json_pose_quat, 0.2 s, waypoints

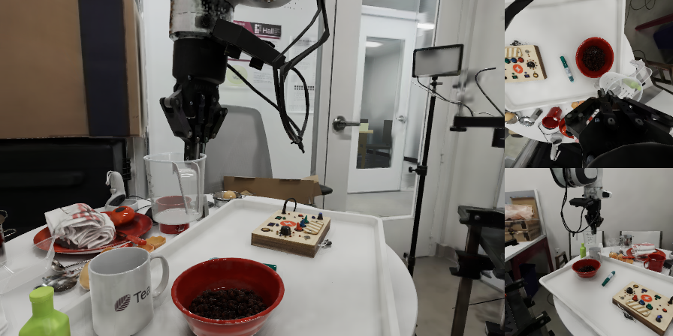R 603 111 241, 2 9 -100, 7 99 9, 4. Camera 348 474 310, 40 -90 -18, -91 -41 2
{"arm": {"position": [0.603, 0.111, 0.241], "rotation": [0.008, 0.035, 0.998, 0.045], "gripper": 0.004}}

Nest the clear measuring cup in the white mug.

{"arm": {"position": [0.651, 0.137, 0.237], "rotation": [0.000, 0.042, 0.998, 0.041], "gripper": 0.000}}
